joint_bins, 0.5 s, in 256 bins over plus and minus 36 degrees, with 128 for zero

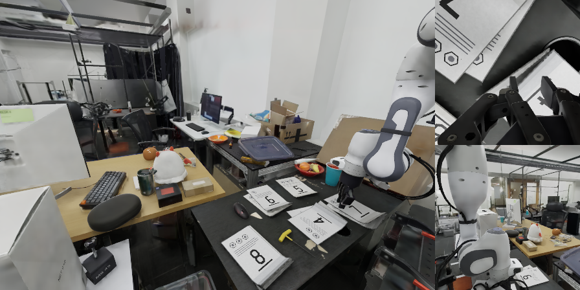R joints -38 44 -2 -135 -34 185 -35, 376 -249 86, 6 -1 -100, -47 88 -4, 35. Camera 241 588 615, 72 -60 -36, -64 -77 0

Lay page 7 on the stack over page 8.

92 127 132 127 119 127 44 102
